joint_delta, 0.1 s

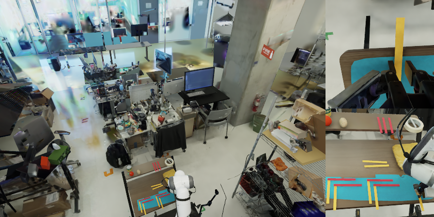R joints -12 39 -7 -131 20 170 -37, 460 -183 31, 0 -1 -100, 0 100 -1, 22. Camera -528 370 2040, 77 -27 -57, -33 -95 0

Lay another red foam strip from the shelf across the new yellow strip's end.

R550455471509494447535501
